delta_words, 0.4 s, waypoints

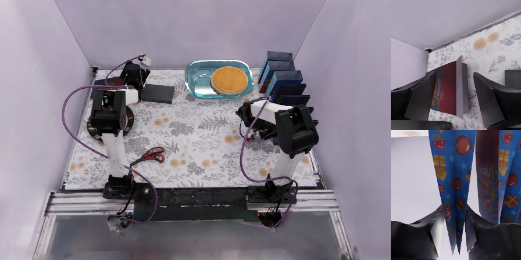R 413 813 468, 85 53 2, 0 -4 100, 29. L -314 821 789, -25 30 92, 79 61 2, 63. Camera 942, 1 87 49, 100 -1 0

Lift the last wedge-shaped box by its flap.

R down 4 away 4 tipaway 0 close 29 L right 0 close 1
